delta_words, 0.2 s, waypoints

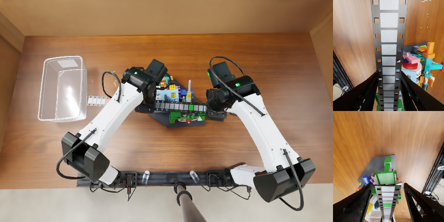R 165 701 232, -11 99 9, -10 8 -99, 66. L -82 717 257, -5 100 9, 9 -8 99, 44. Camera 894, -1 95 30, 100 1 0

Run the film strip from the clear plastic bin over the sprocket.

R down 4 tipnear 1 open 1 L up 1 tipaway 0 close 7
